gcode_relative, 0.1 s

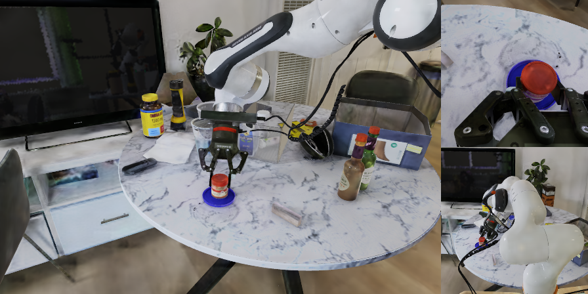R 622 209 35, -48 52 -70, 73 68 1, 44. Camera 152 596 460, 69 -56 -46, -63 -77 1

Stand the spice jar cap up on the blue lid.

G91 G1 X-0.1 Y0.5 Z0.0 A0.2 B-0.1 C0.0 S4.3
